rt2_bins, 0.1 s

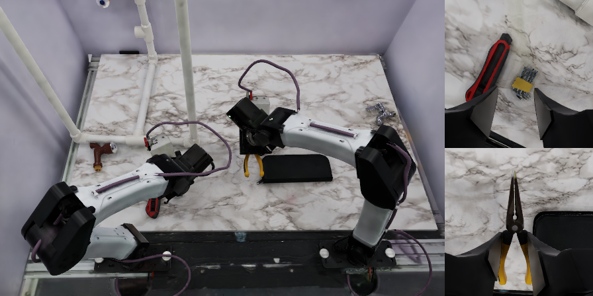R 295 -27 98, 52 4 -86, 4 -100 -2, 36. L 202 213 68, 55 31 -78, 48 -88 0, 53. Camera -193 82 942, 50 -2 -86, -2 -100 1

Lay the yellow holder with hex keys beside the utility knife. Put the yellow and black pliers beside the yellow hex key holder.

0 125 138 128 128 128 128 181 128 136 133 125 131 122 98
